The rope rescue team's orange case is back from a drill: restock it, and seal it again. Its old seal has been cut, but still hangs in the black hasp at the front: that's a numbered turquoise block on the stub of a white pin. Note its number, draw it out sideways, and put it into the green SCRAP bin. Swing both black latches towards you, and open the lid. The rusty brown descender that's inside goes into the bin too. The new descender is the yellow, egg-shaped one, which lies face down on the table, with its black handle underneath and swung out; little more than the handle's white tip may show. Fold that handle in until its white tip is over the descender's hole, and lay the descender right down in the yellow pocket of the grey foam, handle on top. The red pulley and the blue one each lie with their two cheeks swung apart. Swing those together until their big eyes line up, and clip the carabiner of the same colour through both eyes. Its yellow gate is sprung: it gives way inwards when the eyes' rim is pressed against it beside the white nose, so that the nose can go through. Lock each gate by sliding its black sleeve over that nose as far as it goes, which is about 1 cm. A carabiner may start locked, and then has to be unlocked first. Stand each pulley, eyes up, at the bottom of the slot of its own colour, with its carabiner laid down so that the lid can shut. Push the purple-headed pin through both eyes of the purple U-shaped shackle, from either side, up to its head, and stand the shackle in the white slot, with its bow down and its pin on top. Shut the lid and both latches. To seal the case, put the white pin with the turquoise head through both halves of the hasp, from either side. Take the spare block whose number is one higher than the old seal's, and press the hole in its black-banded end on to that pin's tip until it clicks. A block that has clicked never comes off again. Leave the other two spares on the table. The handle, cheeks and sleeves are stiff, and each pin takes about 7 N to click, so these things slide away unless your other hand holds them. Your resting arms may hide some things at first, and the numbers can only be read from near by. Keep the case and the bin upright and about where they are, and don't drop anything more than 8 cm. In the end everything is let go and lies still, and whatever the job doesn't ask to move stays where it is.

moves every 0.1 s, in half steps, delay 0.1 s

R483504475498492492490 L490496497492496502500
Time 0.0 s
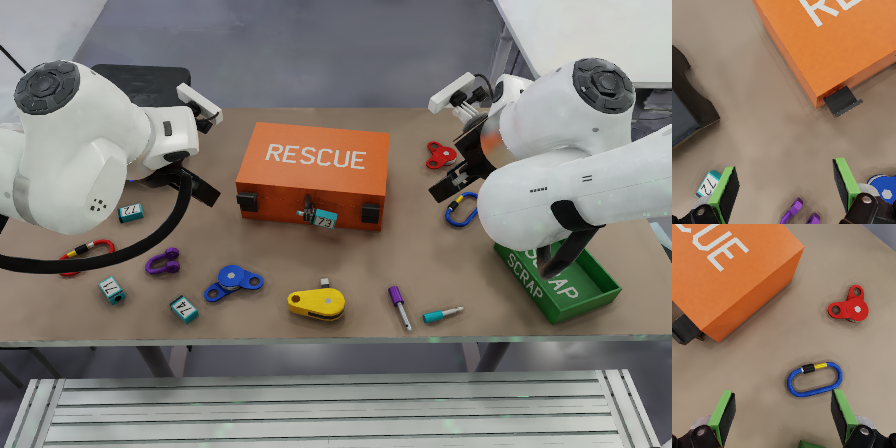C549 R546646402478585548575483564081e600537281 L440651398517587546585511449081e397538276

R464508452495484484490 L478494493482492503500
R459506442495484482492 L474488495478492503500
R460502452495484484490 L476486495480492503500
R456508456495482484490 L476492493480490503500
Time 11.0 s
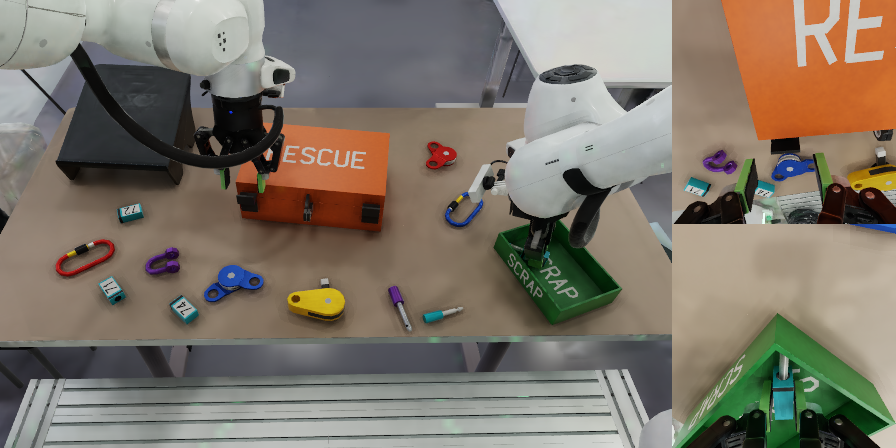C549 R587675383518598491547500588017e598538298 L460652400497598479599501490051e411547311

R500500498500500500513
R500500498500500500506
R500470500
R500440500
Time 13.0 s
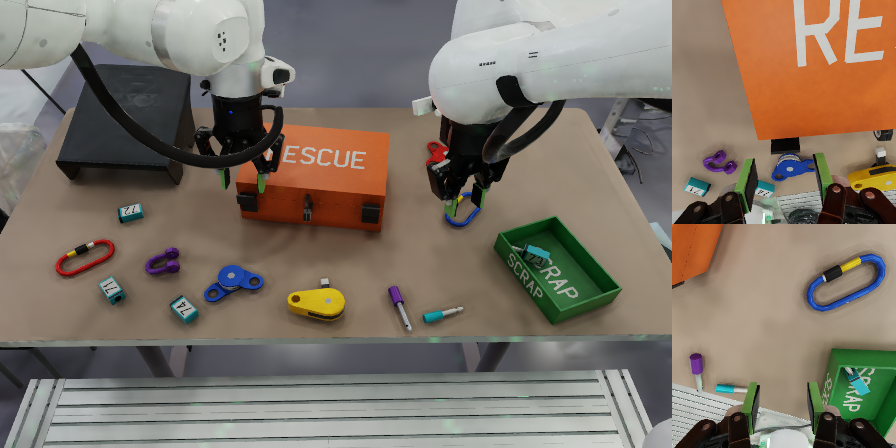C549 R549650389507599485591500541042e593539299 L460652400497598479599501490051e411547311

R435496509496530500507
R439496511498524500500
R439498509498522500500
R437498509496528500500
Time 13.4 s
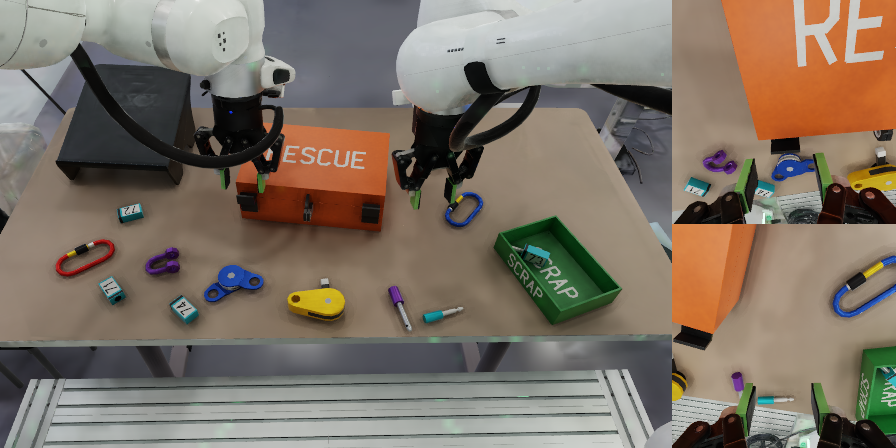C549 R536649391504599483598500521049e590541306 L460652400497598479599501490051e411547311

R439500509496524500500
R439502511496522500500
R437502509496528500500
R438502507496524500500
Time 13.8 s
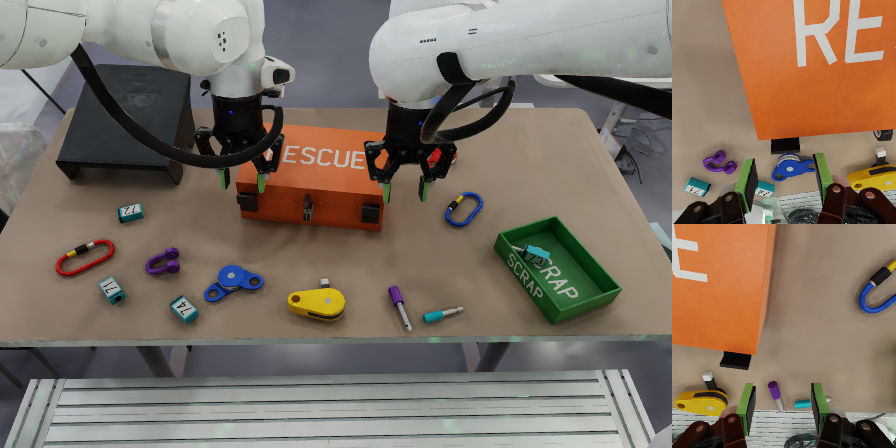C549 R522649393500598481600500501049e587544312 L460652400497598479599501490051e411547311

R450520507496518500500
R458534508496518500500
R470540504498512500500 L502516500
R486534503 L502532500
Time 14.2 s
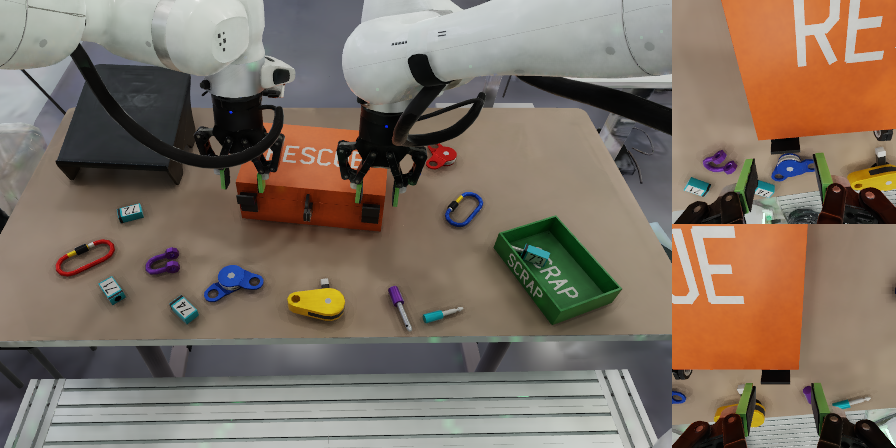C549 R513655394498598479599500489049e584547318 L460653399497598479599501490051e412547312

R502526502 L502544502
R500526500 L502540504
R498520500 L500520504
R498508500 L500506502
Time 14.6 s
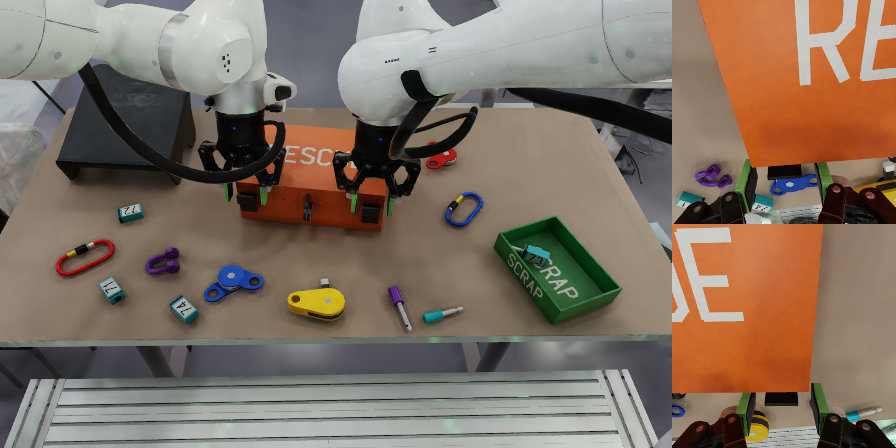C549 R514660394498598479599500489049e583548320 L460660400497598479599500490051e412548313

hold
R500500500500500500460 L500498500500500498460
R500500500500500500460 L500498500500500498460
R500500500500500500460 L500500500498500498460
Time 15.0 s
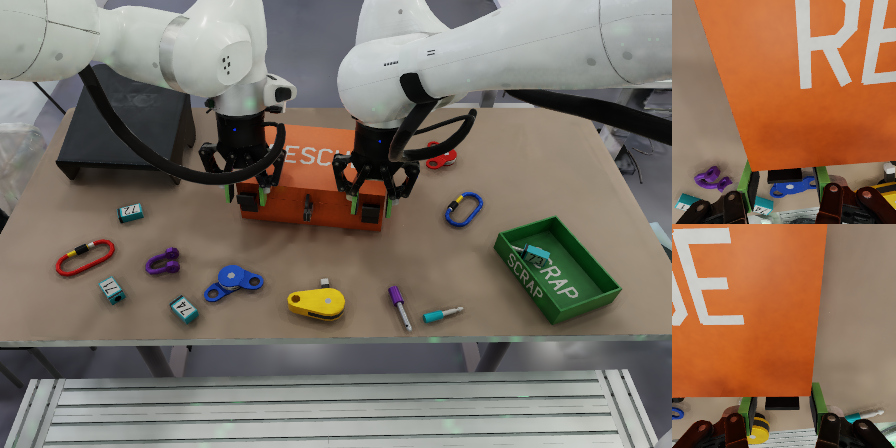C549 R514660394498598479599500489038e583548321 L460660400498598480599500490038e412549314

R500500500500500500463 L500502500498500500462
R502500500500500500470 L500502500500500500469
R502500500500500500470 L500502500500500500469
R502504494516500497470 L500504496516500499469
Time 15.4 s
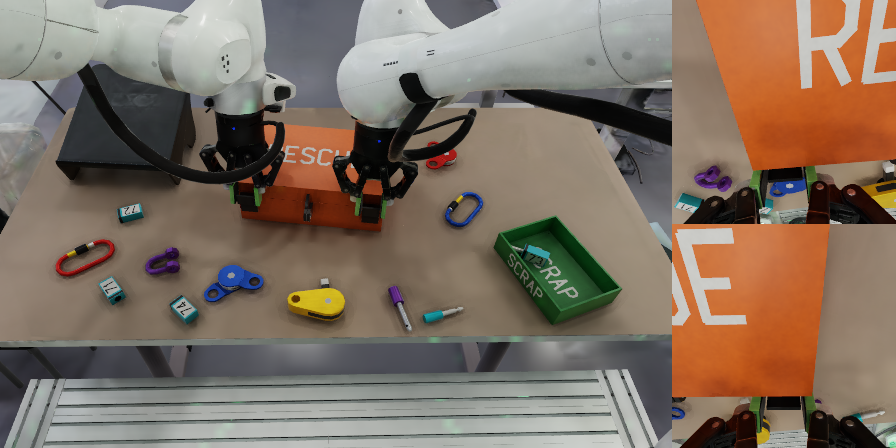C549 R513660394497598479599500489031e583547318 L460660400498598479599500490031e412547311

R501506490532500496490 L498508492532500496490
R501510488544500494490 L499510488544500496490
R501510488540500496490 L499512490542500496490
R500506494522500499490 L498508494524500497490
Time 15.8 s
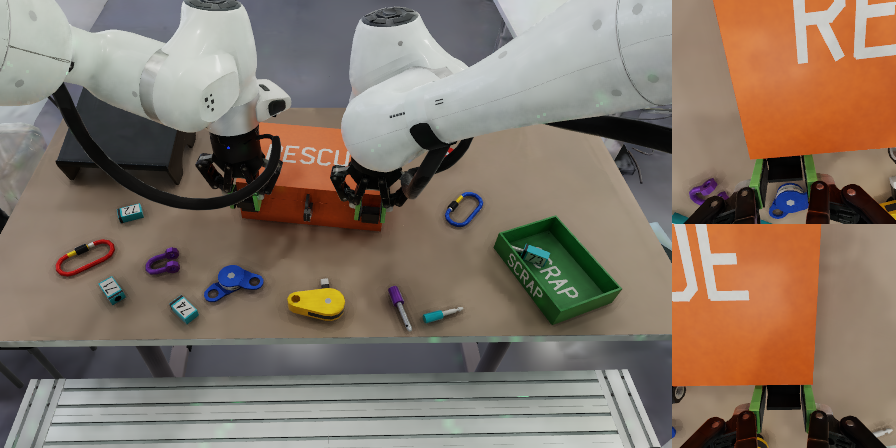C549 R513661393501600505599500489031e584544311 L460661398501600504599500489031e409543302

R500506494522500497490 L498508494524500497490
R500508492528500495490 L498510494528500497490
R500508494526500497490 L498508494526500497490
R500508494526500499490 L498508496526500497490
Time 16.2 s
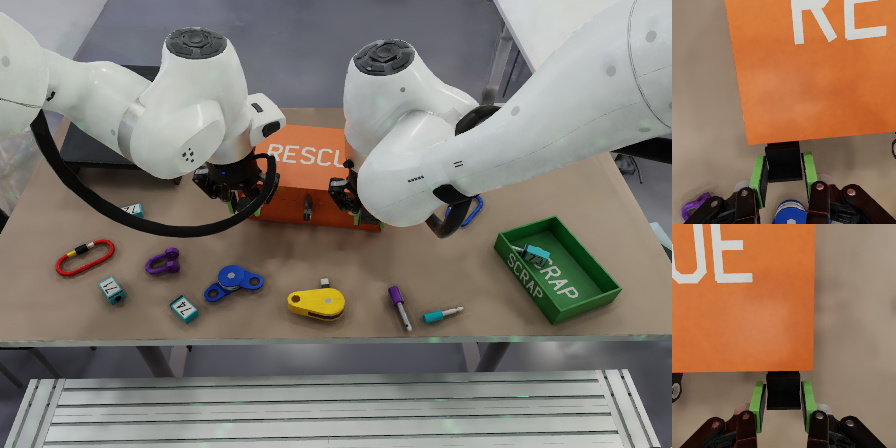C549 R513662392502597523599500489031e585542306 L460662397503597523599499489031e406541295

R500510494528500497490 L498510496530500498490
R500508494526500497490 L498508496526500497490
R502504498508500498490 L500504498508500498490
hold
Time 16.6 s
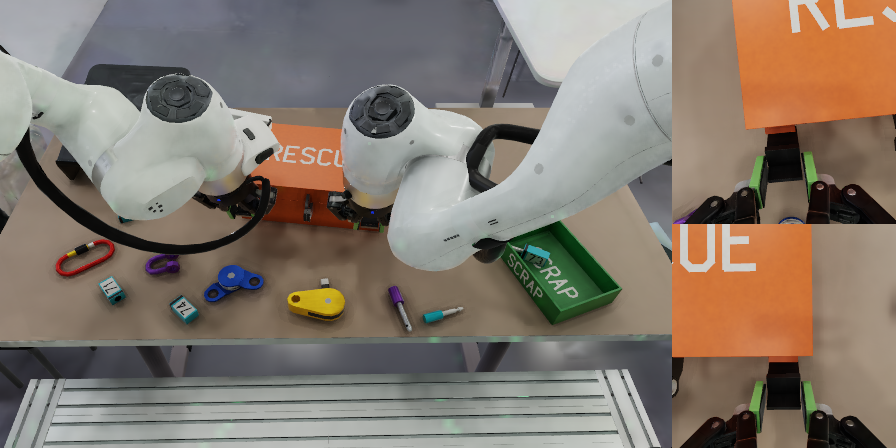C549 R513663391503593536599500490031e586541303 L460664396505593536599499489031e405540292

hold
hold
hold
R502502498500500500516 L500500502500500500515
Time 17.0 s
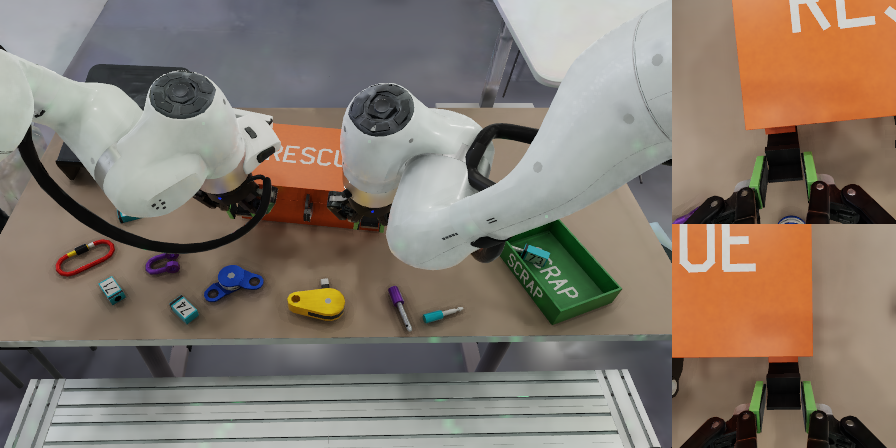C549 R513663391504593535599500490031e586541303 L460664396504593535599500489031e405540292

R502502498500500500516 L500500502500500500515
R502502498500500500516 L500500502500500500515
R496498502500500502509 L500498502500500500509
R494498502
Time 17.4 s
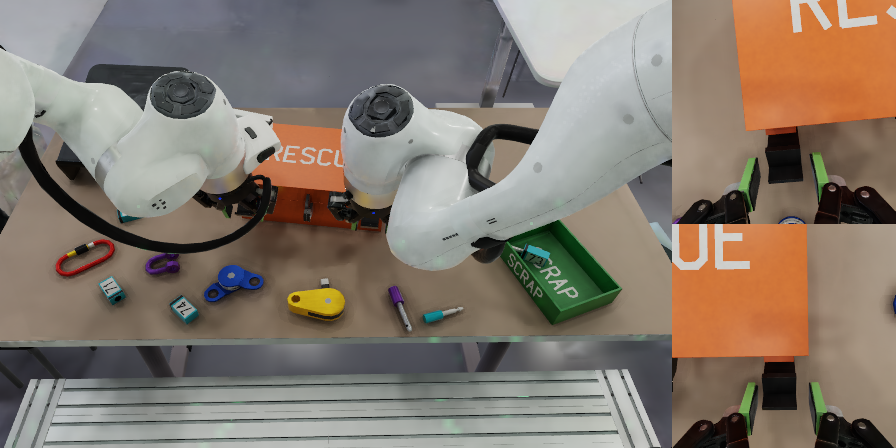C549 R514664391504594535599500489047e586541303 L460664397504593535599500489046e405540292

hold
R501476490500498500500 L501476490
R505450482500496498500 L501452482502500500500
R533444482496484494500 L527446483516500499490
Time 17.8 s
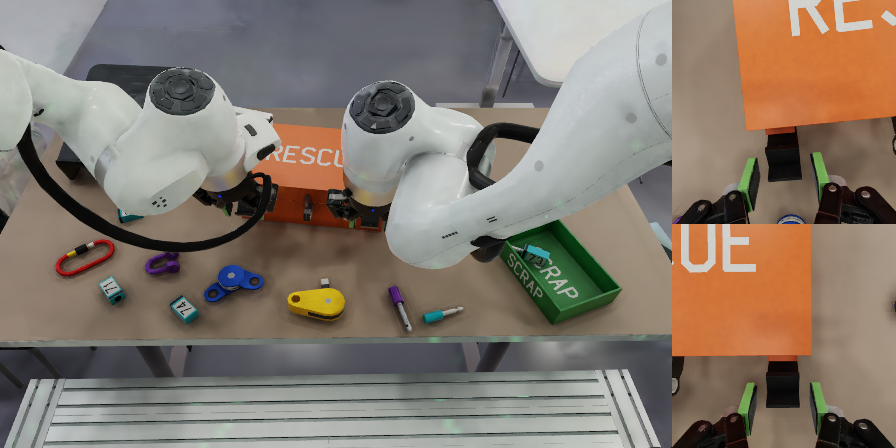C549 R513661390504594535600500490046e587540301 L460661396504593536599500489046e405540291

R555458487490472491500 L553462491528500497490
R544486498492482496500 L544492498520500497493
R538480500494482496500 L540498504518498499491
R542474494492474492500 L552490509526498497491
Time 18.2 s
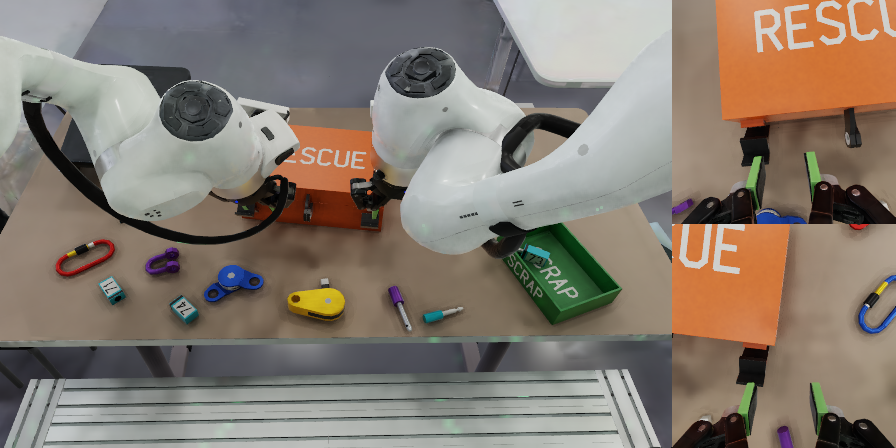C549 R522653389503595532600495505046e592538292 L468654394506587548599500489036e405539285

R544474496492482496500 L554494499522500497492
R542474496494482496500 L550500501522500497495
R544478492492472494500 L552498509526500497495
R540476498494480496500 L552500501524500497495
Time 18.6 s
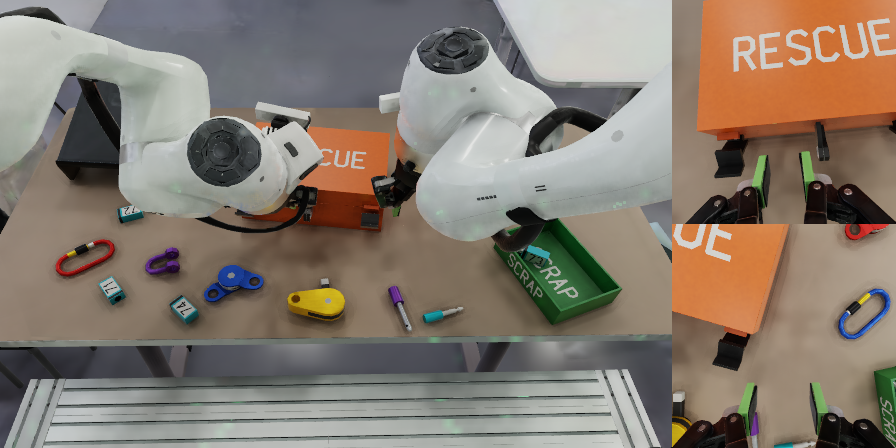C549 R532648388503596528596489525046e597537286 L480653394507577564599500488021e407540289

R538476494494484498500 L536512510514498499500
R532484492492480496500 L513516523508500498500
R542478498492480496500 L517522523506502498500
R522482497496490498500 L513514511
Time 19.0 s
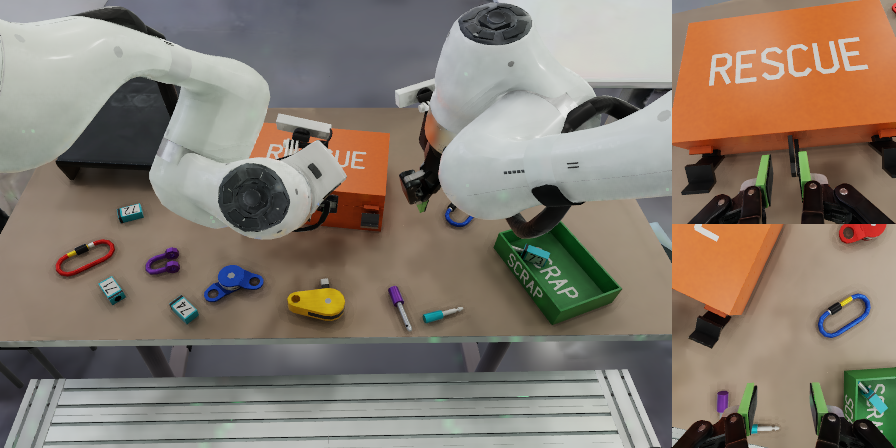C549 R541643388503597524591488539046e601537281 L485656397508571570599500489022e410541294

R510492495498492498500 L506504506
R516492497498490498500 L502504508
R524488499496490498500 L501510510
R518488497496492500500 L502510508
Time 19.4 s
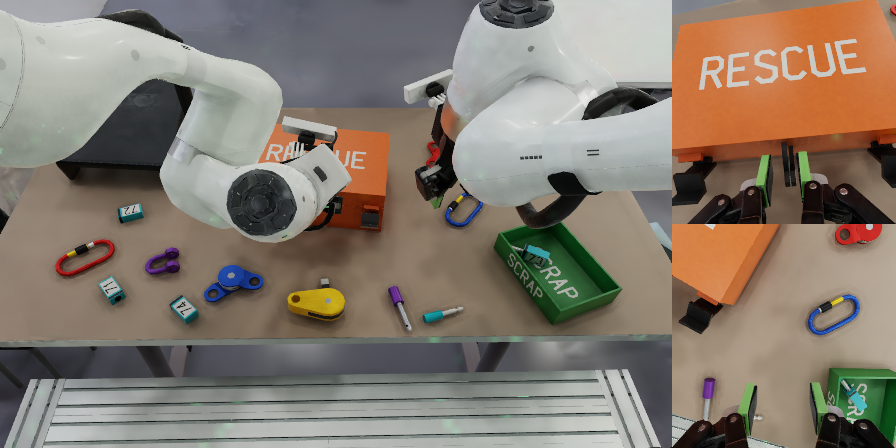C549 R544641387503597523588487545046e603537279 L486657398508571570599500489022e411542297

R510492497498492500500 L502506506
R512492499498494500500 L500504506
R512492497498494500500 L500506506
R512492499498494500500 L502508508
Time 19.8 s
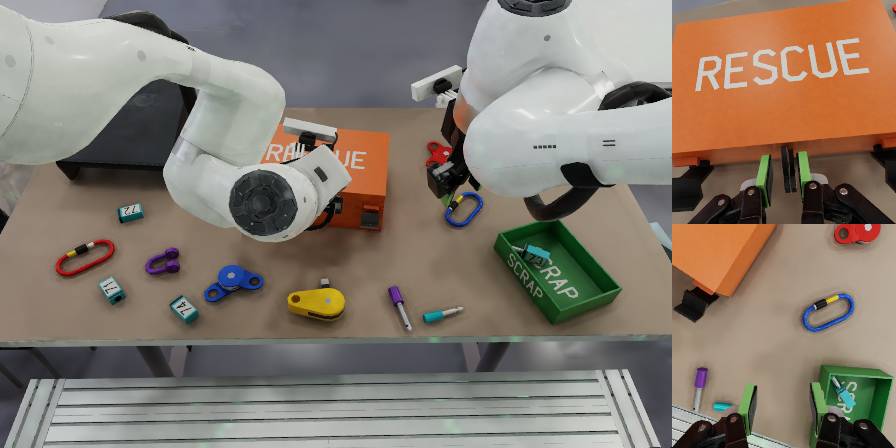C549 R547639387502598521586487549046e605537277 L486658400508571570599500489022e411542299

R508494498 L502504504
R502498496 L500504502
hold
L500502500502500500478
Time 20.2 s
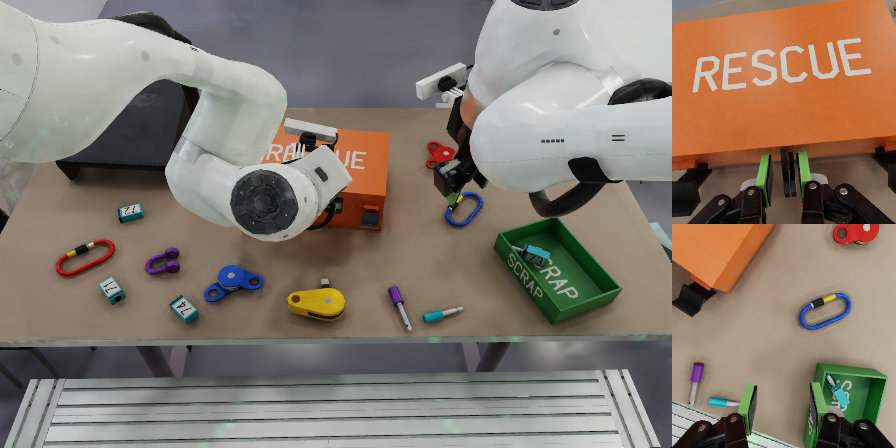C549 R548639387502598521585487551046e606537277 L486659400508571570599500489022e412543300

L500502500502500500478
L500502500500500498481
L500500500500500500491
L500500500500500500495
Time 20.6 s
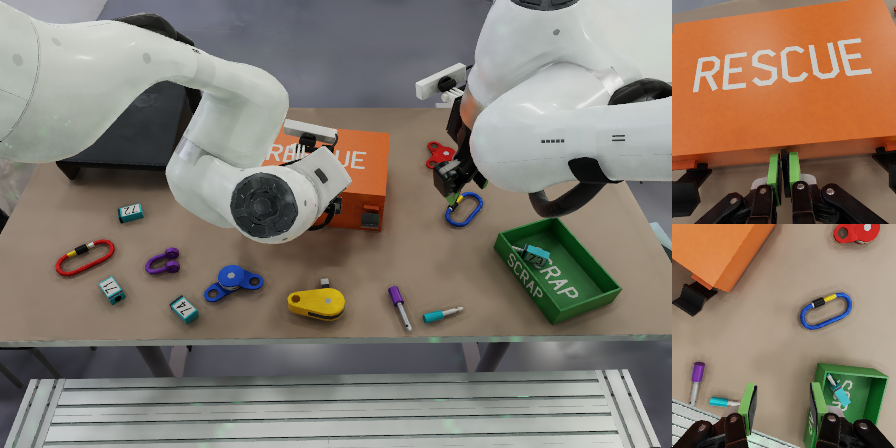C549 R548638387502598521585487551046e606537276 L486659400508571570599500489006e412543300

L500500500500500500495
L500500500500500500495
L500466506
L501434512
L503406522
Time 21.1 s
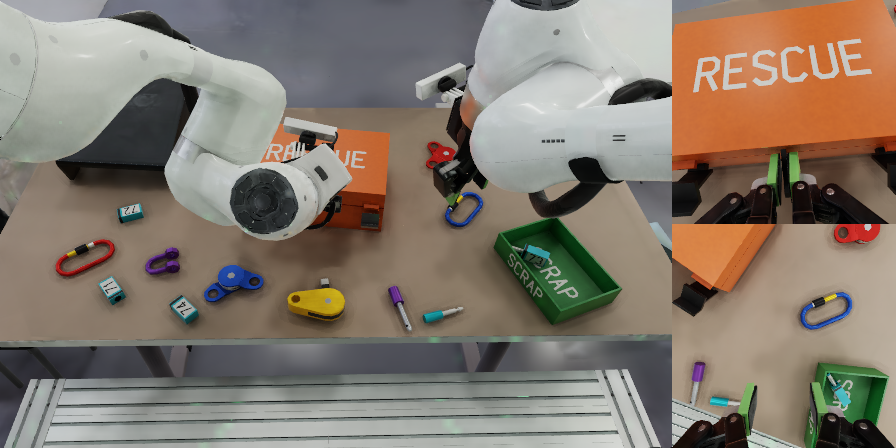C549 R548638387502598521585488551046e606537276 L487654401508571570599500489006e411542298

L503406528
L504420536
L504424542
L505424552
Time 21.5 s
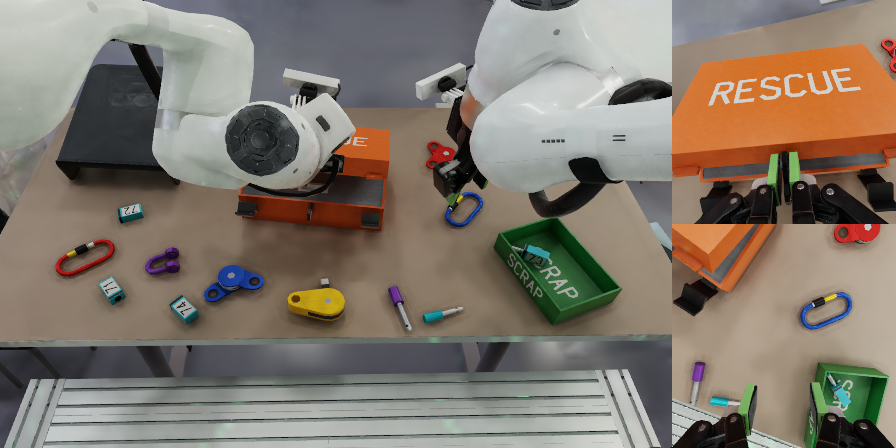C549 R548638387502598521585488551046e606537276 L487638407508571570599500489006e409540292

L505428556
L507436562
L506442568
L504466544
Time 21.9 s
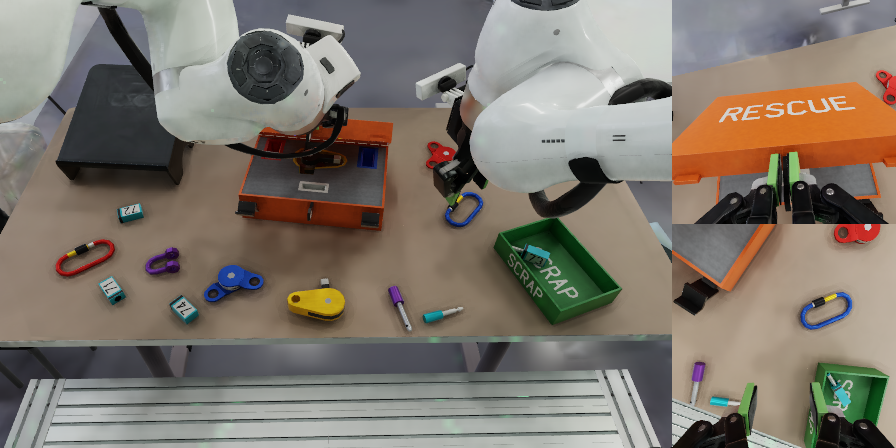C549 R548638387502598521585488551046e606537276 L488625418508571570599500489005e409541293

L501490518
L500504500500500500525
L500504498500500500525
L500504498500500500523
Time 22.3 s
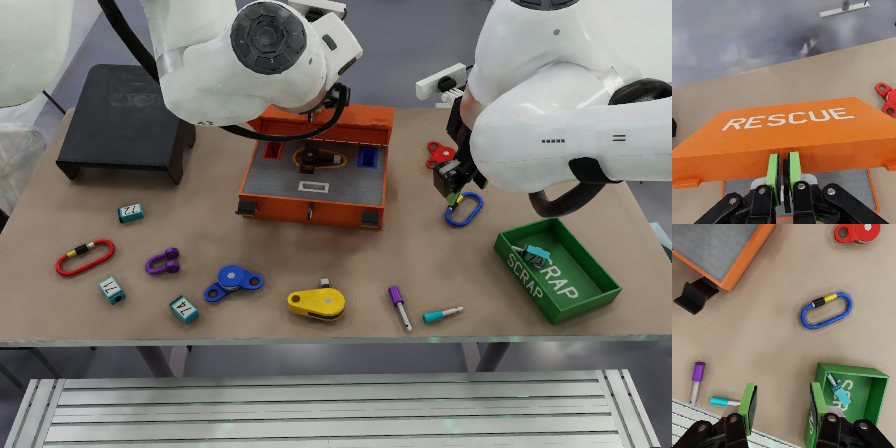C549 R548638387502598521585488551046e606537276 L489623421508571570599500489011e409541295

L500498500500500500514
L497512478500500500505
L496526456
L496532466
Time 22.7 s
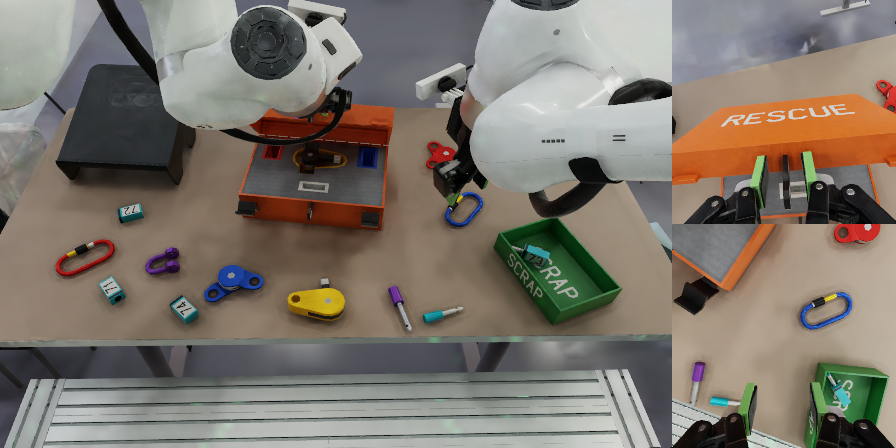C549 R548638387502598521585488551046e606537276 L488625418508571570599500489030e409541295

L498526496
L501524518
L503530514
L504494532
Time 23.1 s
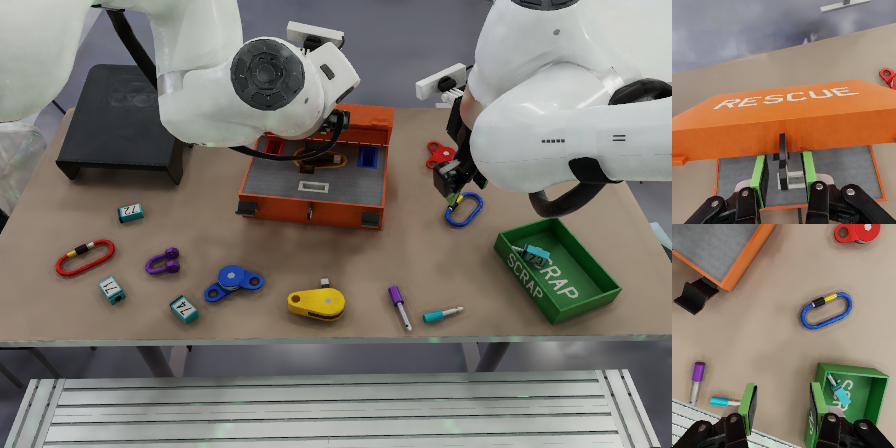C549 R548638387502598521585488551046e606537276 L488631416508571570599500489030e409541296

L505462554
L508452571
L508462571
L508478546
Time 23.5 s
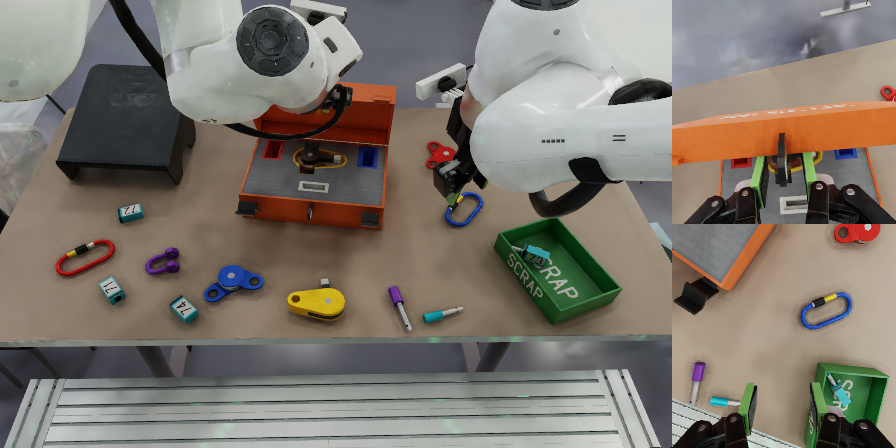C549 R548638387502598521585488551046e606537276 L489626427508571570599500489030e410543301

L507482548
L507482556
L505486550
L505494550
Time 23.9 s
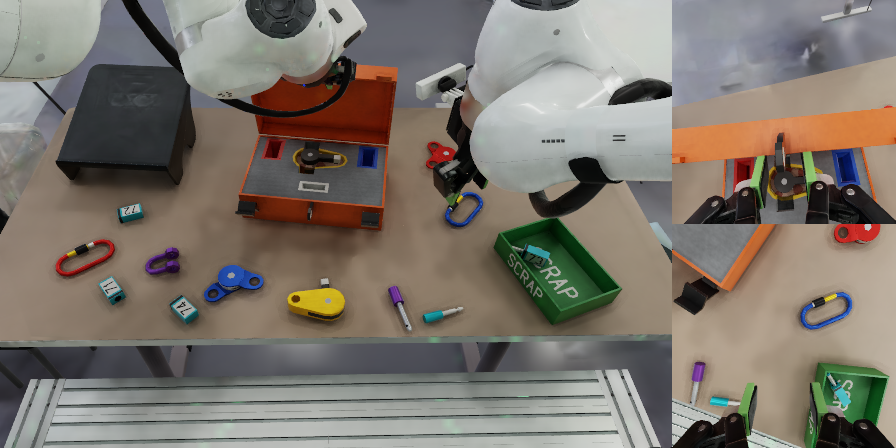C549 R548638387502598521585488551046e606537276 L490622437508571570599500489030e412546308

L506498546
L507496552
L504500532
L503502522
